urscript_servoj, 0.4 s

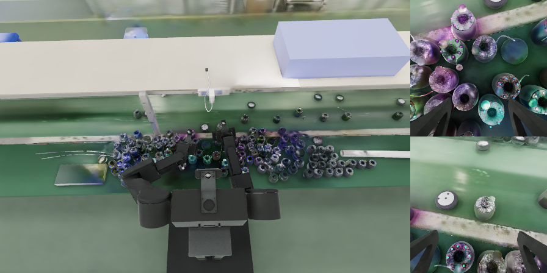R joints -18 -2 12 -87 0 -3 53, 545 -100 120, 79 13 -60, 16 -99 1, 94. L joints 38 -29 -67 106 39 50 -71, 437 102 116, 46 -12 -88, -27 -96 -1, 67. Camera -195 6 1341, 50 0 -87, -3 -100 -2
servoj([-0.3165, -0.0429, 0.2095, -1.5260, -0.0051, -0.0449, 0.9173]) # right
rq_move(15) # right
servoj([0.6698, -0.5053, -1.1631, 1.8524, 0.6836, 0.8664, -1.2333]) # left
rq_move(84) # left

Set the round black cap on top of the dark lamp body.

servoj([-0.4970, -0.0871, 0.3138, -1.2557, -0.0418, -0.0722, 0.9684]) # right
rq_move(33) # right
servoj([0.6260, -0.5362, -1.1259, 1.8784, 0.6859, 0.8985, -1.1938]) # left
rq_move(80) # left
